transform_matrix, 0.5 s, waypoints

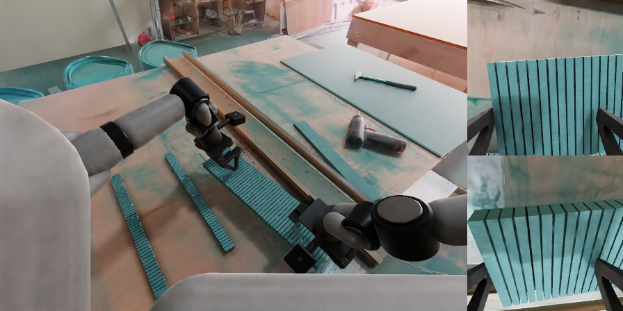R 300 -128 83, 23 -1 -97, 72 67 17, 90. L 526 84 95, 11 -35 -93, -76 -63 14, 90. Base. Camera 66 58 585, 70 0 -72, 1 -100 1
right matrix: -0.652 0.722 0.231 0.300 0.741 0.672 -0.008 -0.128 -0.161 0.166 -0.973 0.083; gripper: 0.090
left matrix: 0.638 -0.763 0.109 0.526 -0.695 -0.631 -0.346 0.084 0.332 0.144 -0.932 0.095; gripper: 0.090
base: 0.000 0.000 0.000

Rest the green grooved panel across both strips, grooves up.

right matrix: -0.657 0.709 0.258 0.308 0.734 0.679 0.002 -0.123 -0.173 0.191 -0.966 0.089; gripper: 0.089
left matrix: 0.638 -0.763 0.106 0.526 -0.695 -0.629 -0.348 0.084 0.333 0.148 -0.931 0.096
base: -0.006 -0.010 0.050
